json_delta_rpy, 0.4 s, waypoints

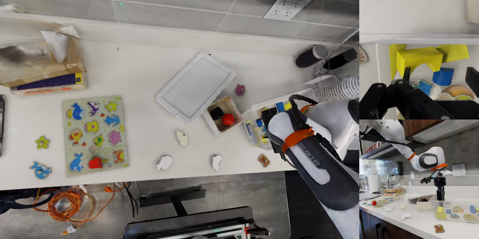R 514 -272 72, 0 0 -100, 96 27 -1, 74. Camera 454 200 700, 16 -17 -97, -4 -99 17

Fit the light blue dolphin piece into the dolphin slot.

{"arm": {"position": {"x": -2.8, "y": 11.0, "z": 71.1}, "rotation": {"roll": 0.1, "pitch": 0.0, "yaw": 3.1}, "grip": 0.83}}
